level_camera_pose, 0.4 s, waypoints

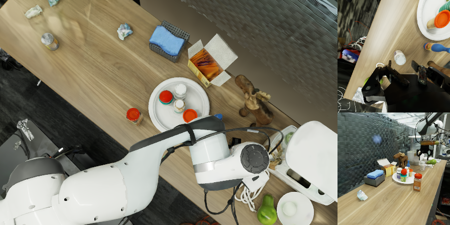R 198 1108 18, -1 100 -1, 14 1 99, 67. Camera 1212, 0 99 16, 100 0 0
R549777255499600499514501599067

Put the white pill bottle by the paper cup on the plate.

R549783255499600500514501599067
